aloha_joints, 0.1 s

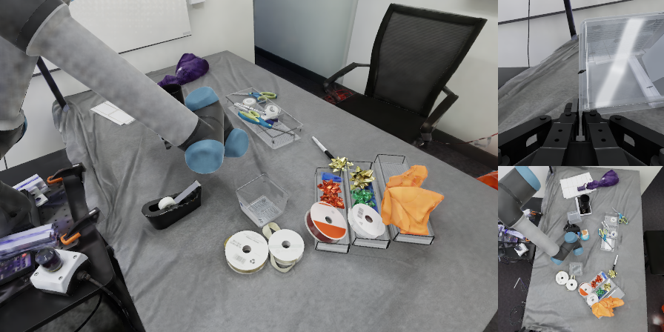R joints -212 -47 97 -69 -56 -158, 468 34 77, -37 89 -27, 93 33 -17, 3. Camera 286 -715 599, 40 62 -68, 82 -57 -4
[-3.692, -0.828, 1.695, -1.202, -0.969, -2.766, 0.03]

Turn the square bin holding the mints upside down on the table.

[-3.675, -0.851, 1.752, -1.220, -0.993, -2.785, 0.00]
